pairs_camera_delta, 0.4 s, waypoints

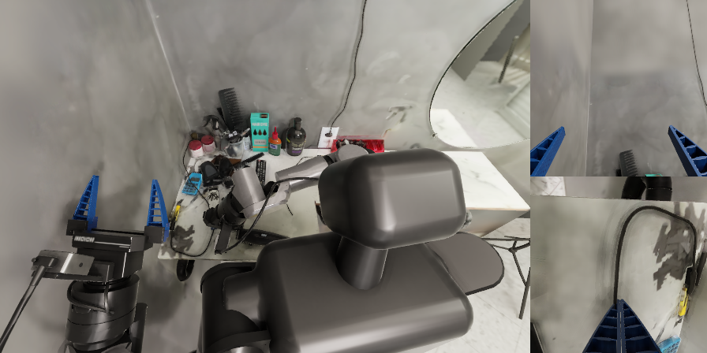R -179 175 754, -50 49 71, -86 -32 -39, 0. L -239 15 371, 7 -99 8, 100 7 -6, 101. Camera 722, 0 -64 -77

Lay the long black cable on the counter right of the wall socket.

R: position x=+3 y=-2 z=-6 rotation rx=-0.3 ry=-0.2 rz=+0.0 grip=+11
